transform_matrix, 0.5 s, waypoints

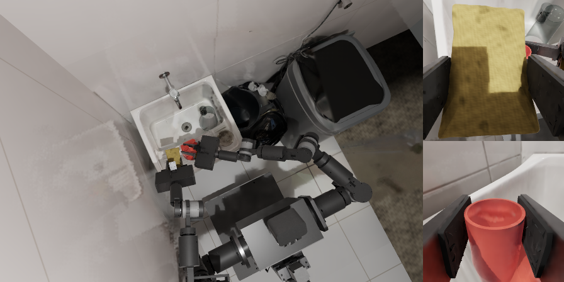R 512 211 65, 58 77 -25, 75 -63 -19, 32. L 454 277 179, 63 -14 -76, -22 -98 0, 54. Camera 267 182 1394, 17 -8 -98, -43 -90 0
right matrix: 0.302 0.754 0.584 0.512 0.081 -0.630 0.772 0.211 0.950 -0.186 -0.251 0.065; gripper: 0.032
left matrix: 0.744 -0.216 0.632 0.454 -0.165 -0.976 -0.140 0.277 0.648 0.000 -0.762 0.179; gripper: 0.054

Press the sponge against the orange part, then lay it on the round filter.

right matrix: 0.308 0.737 0.602 0.520 0.069 -0.648 0.758 0.204 0.949 -0.193 -0.250 0.061; gripper: 0.065
left matrix: 0.745 -0.218 0.631 0.453 -0.168 -0.976 -0.140 0.276 0.646 -0.002 -0.763 0.176; gripper: 0.047
